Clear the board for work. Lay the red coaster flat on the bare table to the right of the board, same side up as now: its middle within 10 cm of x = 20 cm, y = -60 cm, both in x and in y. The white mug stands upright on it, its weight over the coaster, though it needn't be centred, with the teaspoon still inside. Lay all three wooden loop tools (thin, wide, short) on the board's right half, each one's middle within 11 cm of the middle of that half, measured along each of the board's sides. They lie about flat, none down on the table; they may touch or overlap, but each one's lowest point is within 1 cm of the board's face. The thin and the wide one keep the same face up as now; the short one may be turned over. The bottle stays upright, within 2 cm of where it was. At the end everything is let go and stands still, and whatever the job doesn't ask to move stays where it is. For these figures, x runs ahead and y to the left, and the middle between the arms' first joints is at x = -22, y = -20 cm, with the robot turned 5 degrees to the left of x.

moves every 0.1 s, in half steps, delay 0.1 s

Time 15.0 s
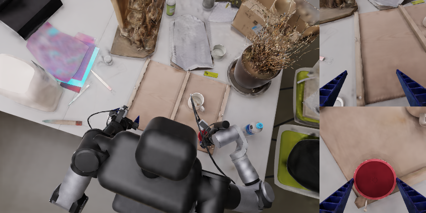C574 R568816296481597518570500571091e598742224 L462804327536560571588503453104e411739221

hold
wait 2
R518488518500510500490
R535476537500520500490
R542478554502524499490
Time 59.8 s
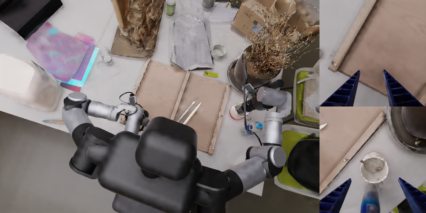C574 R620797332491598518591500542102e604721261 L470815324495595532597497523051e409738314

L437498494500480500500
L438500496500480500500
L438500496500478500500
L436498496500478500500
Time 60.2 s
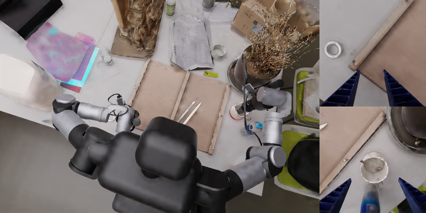C574 R620797332491598518591500542102e604721261 L456815323490595530593498538051e399733310

L436498496500478500500
L436500496500478500500
L437500494500480500500
L435500494498480501500
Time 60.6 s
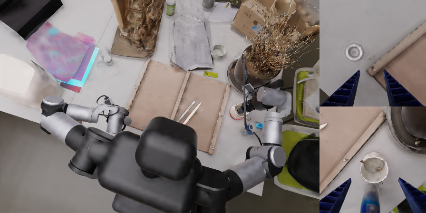C574 R620797332491598518591500542102e604721261 L440815322484595528584498554051e389723305

L436500496498478501500
L436500496501478502500
L434500497501478502500
L434500497500478500500
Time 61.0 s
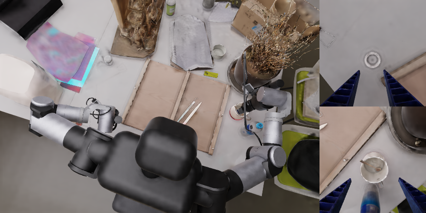C574 R620797332491598518591500542102e604721261 L429814321480595525576499565051e384714302

L432500498500478500500
L431500496499478503500
L431500496499478503500
L434500497500478500500
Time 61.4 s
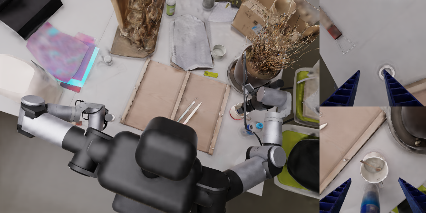C574 R620797332491598518591500542102e604721261 L413814320475595521562499578051e381702299

L432500498501478502500
L432500498501478502500e495462489
L431502496500478500500
L431502496499478503500
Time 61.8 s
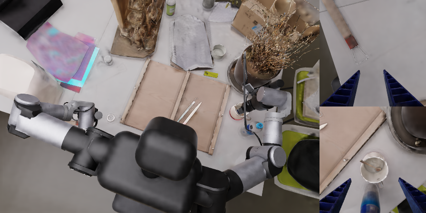C574 R620797332491598518591500542102e604721261 L399815319473595516548499587051e380693298

L429500497499478503500
L432500498501478502500
L429500495499478503500
L430500494498478501500
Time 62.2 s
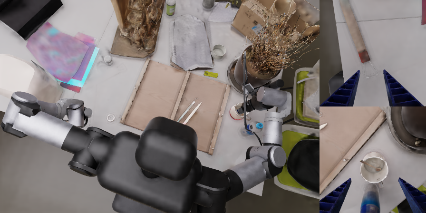C574 R620797332491598518591500542102e604721261 L387815319470595512535500594051e381687298

L429502497501478502500
L429506497501478502500
L457504496501488502500
L462506498501490502500
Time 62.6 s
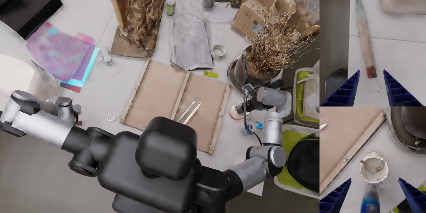C574 R620797332491598518591500542102e604721261 L374815318468594507521500598051e381684298

L462512496500486500500
L456510499499486503500
L476506499498494501500
L483508501500496500500
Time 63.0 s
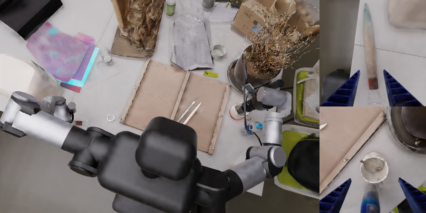C574 R620797332491598518591500542102e604721261 L367817317467594504513501599051e381686297

L482510499502494499500
L482510499
L484508498500496500500
L488508498
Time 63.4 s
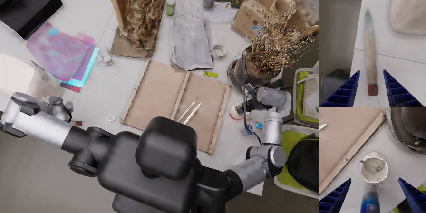C574 R620797332491598518591500542102e604721261 L363818317467594503510500599051e380687297

L489506500500496500500
L490506498
L491506499
L491506499500498500500
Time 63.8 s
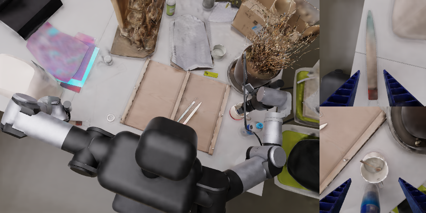C574 R620797332491598518591500542102e604721261 L361820317467594503508500600051e380688296

L493504499
hold
hold
hold
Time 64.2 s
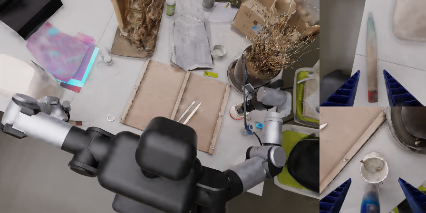C574 R620797332491598518591500542102e604721261 L360820317466594502507500600051e380690296

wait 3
L494524500
L488548503
L490542502
L494528502
L497516503
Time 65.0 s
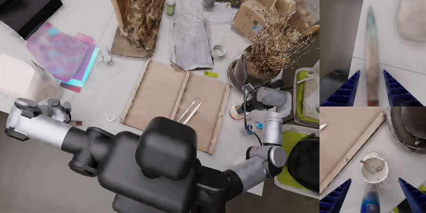C574 R620797332491598518591500542102e604721261 L359828317467594502507500600051e378697295

L499510503
L498504501500502500460
L498500501500502500460
L498498501501500502464
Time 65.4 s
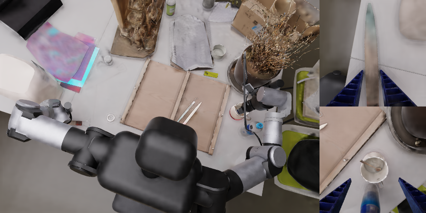C574 R620797332491598518591500542102e604721261 L359830317467594502507500600027e378699294

L496498502501500502474
L500500500498502501474
L501500502500500500474
L501476502
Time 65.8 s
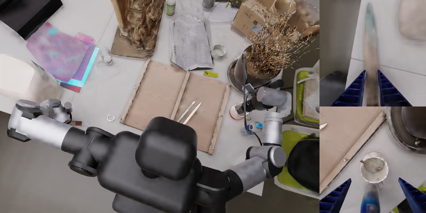C574 R620797332491598518591500542102e604721261 L359830317466594502508500600027e378698294

L504454500
L522432502
L540420498
L530452500
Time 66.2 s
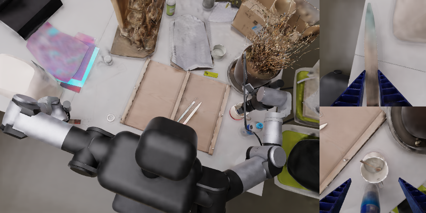C574 R620797332491598518591500542102e604721261 L361818318466594503506499600027e380689296

L514488498
L503500497
hold
hold
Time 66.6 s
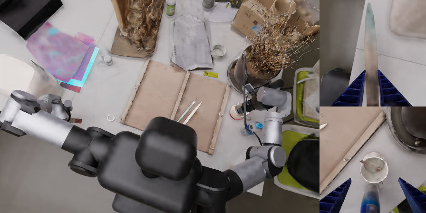C574 R620797332491598518591500542102e604721261 L364815318466594503507500600027e381683298

hold
L528500504499510498490
L555500508499520498490
L572500511501522497490
L573500509500520496490
L573502509500520496490
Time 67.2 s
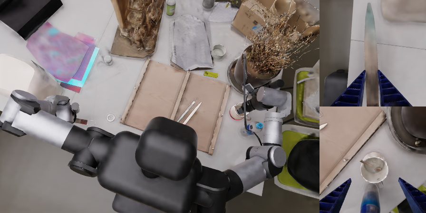C574 R620797332491598518591500542102e604721261 L374814319468594507520500598027e381684298

L571502510503520497490
L571502510502520495490
L571500510500522496490
L572500511501522497490
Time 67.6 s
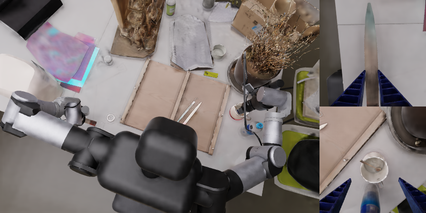C574 R620797332491598518591500542102e604721261 L387815320471595512535499594027e381687298

L574500511500520496490
L571500510500520496490
L569500510503520497490
L571500510503522497490
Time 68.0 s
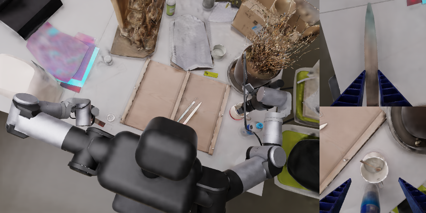C574 R620797332491598518591500542102e604721261 L403815322475595517550497586027e380695298

L571500510500522496490
L571500510500520496490
L571498510503520497490
L571498510503520497490
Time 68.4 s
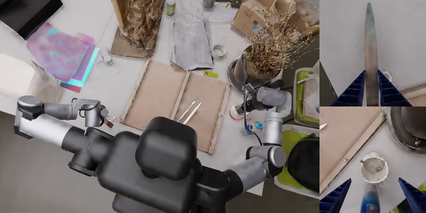C574 R620797332491598518591500542102e604721261 L416815324479596521562496579027e380703299

L570500506500520496490
L570500506500522496490e511558500
L570500506501522497490e515562500
L570500506501518497490
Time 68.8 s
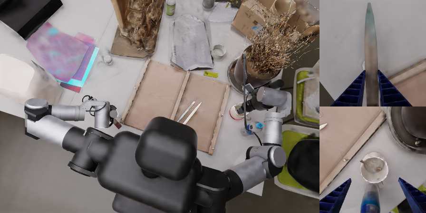C574 R620797332491598518591500542102e604721261 L431815325485596525574494566027e383715300

L570500506501520497490
L569500504500522496490
L569498504500522496490
L568498507501520497490
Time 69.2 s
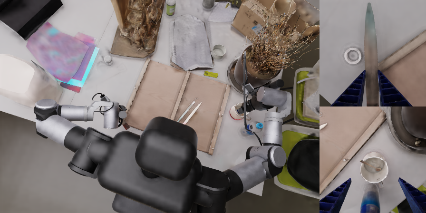C574 R620797332491598518591500542102e604721261 L446815326492596527584492554027e389725303

L568500507501520497490
L567500505503520497490
L566500503501520497490e540544512
L565502501501522497490e542542513
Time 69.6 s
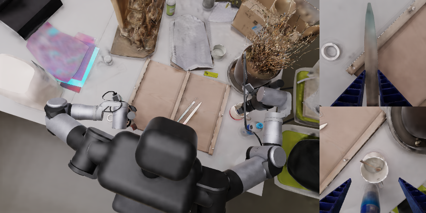C574 R620797332491598518591500542102e604721261 L460815326498596529591490540027e396733307

L567500505501520497490
L566500503502520499490
L568500502501520497490
L567500500501520497490
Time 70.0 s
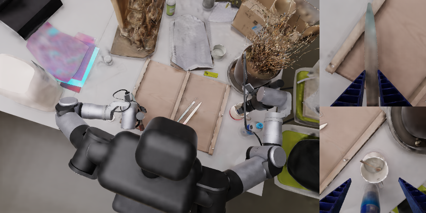C574 R620797332491598518591500542102e604721261 L472814327503595530595488528027e404739310

L565500499501520497490
L566502499501522497490
L566502499502520499490
L568500498499520498490
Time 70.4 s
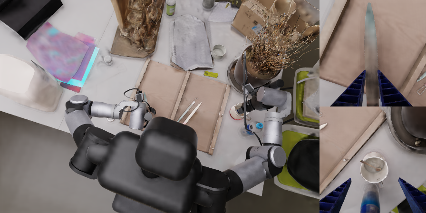C574 R620797332491598518591500542102e604721261 L488815327510595530598486511027e415743314

L566500499499520498490
L566500499501520497490
L567500494501522497490
L565500495501522497490
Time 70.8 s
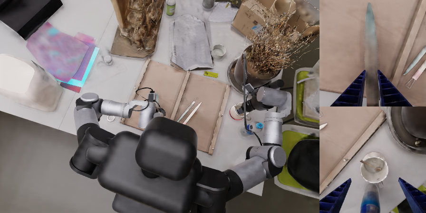C574 R620797332491598518591500542102e604721261 L502814326516595528599484495027e426745317

L565502495501520497490
L565502495502520499490
L567500494502520499490
L567500494501520497490
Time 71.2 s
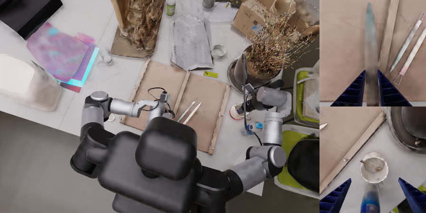C574 R620797332491598518591500542102e604721261 L514814325521594526597483482027e435746319

L567500494499520498490
L565502495499520498490
L566500497501520497490e550504495
L564502493502520499490e549504493
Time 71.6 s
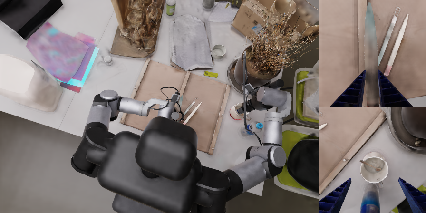C574 R620797332491598518591500542102e604721261 L528815323527594523593482467027e445745320

L568498496501520497490
L566500497501520497490
L565502495501520497490
L564508493501520497490
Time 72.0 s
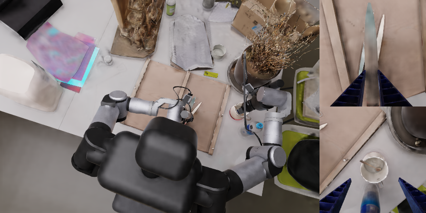C574 R620797332491598518591500542102e604721261 L544815322532593518585480451027e457744318

L564512497502520499490
L558524498500520500490
L552534500501518497490
L533546501500510500490
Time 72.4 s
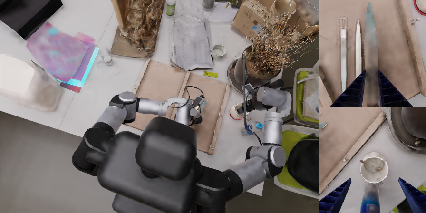C574 R620797332491598518591500542102e604721261 L556819321537592514576479438027e467743316

L522548500
L510536502
L501526502e511492500
L500514500500500500516e504492505
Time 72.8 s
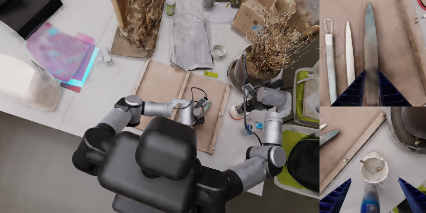C574 R620797332491598518591500542102e604721261 L559827321537592513575478438027e471743313

L499504503503500501516
L499500503502500499513
hold
hold
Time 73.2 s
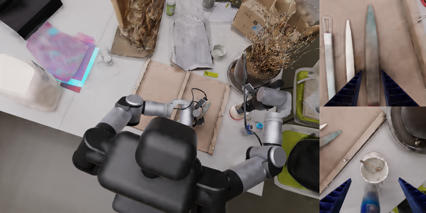C574 R620797332491598518591500542102e604721261 L559827321537592514575479438041e472743313

hold
hold
L499474498
L496448500
L482420499500500500540
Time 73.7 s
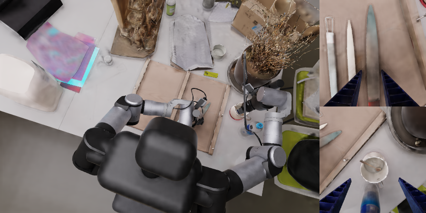C574 R620797332491598518591500542102e604721261 L558822321536592514575480437041e469741316

L466408497500500500540
L463402494499502498540
L460400493499502498529
L479440496501500497516
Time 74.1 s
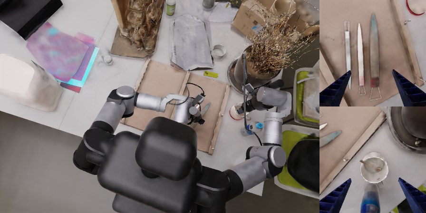C574 R620797332491598518591500542102e604721261 L551806321535593513576480438093e463737322

L499480498501500497505
hold
hold
hold
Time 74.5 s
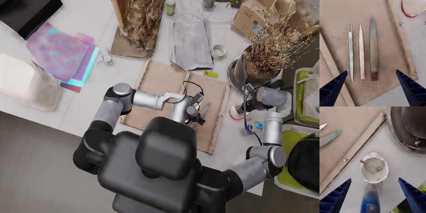C574 R620797332491598518591500542102e604721261 L549801320537592514575479438103e461735324

hold
hold
hold
hold
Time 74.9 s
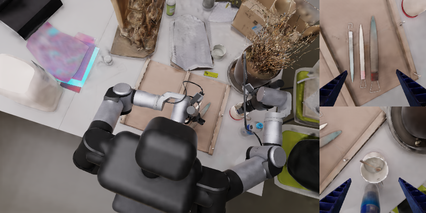C574 R620797332491598518591500542102e604721261 L549801320536592514575479438103e461735324

hold
hold
hold
hold
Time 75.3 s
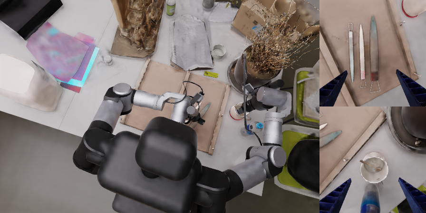C574 R620797332491598518591500542102e604721261 L549801320536592514576479438103e461735324

hold
hold
hold
hold
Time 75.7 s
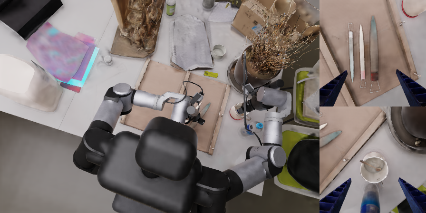C574 R620797332491598518591500542102e604721261 L549801320536592514576479438103e461735324

done
